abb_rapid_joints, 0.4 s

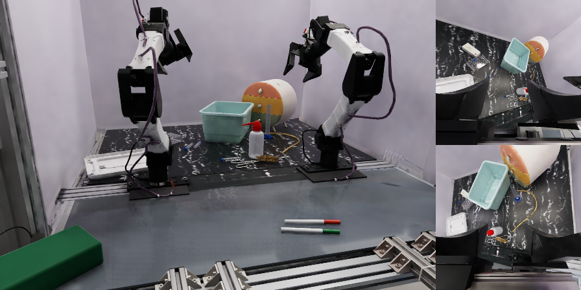R joints -2 51 75 -57 -14 15, 236 -263 322, 82 19 -53, 1 -95 -32, 89. L joints -14 45 75 -48 4 -28, 218 220 373, 91 -30 -29, -13 -87 47, 90. Camera -997 335 456, 93 -21 -31, -22 -98 0
T_ROB_R: MoveAbsJ [-2.3,51.4,75.1,-57.1,-13.7,15.0], vmax, fine, tool0;
T_ROB_R: g_MoveTo 89.4;
T_ROB_L: MoveAbsJ [-13.6,45.1,75.2,-48.5,4.1,-28.5], vmax, fine, tool0;
T_ROB_L: g_MoveTo 89.8;

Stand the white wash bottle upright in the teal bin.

T_ROB_R: MoveAbsJ [-1.5,48.0,68.8,-55.1,-21.7,5.7], vmax, fine, tool0;
T_ROB_R: g_MoveTo 83.3;
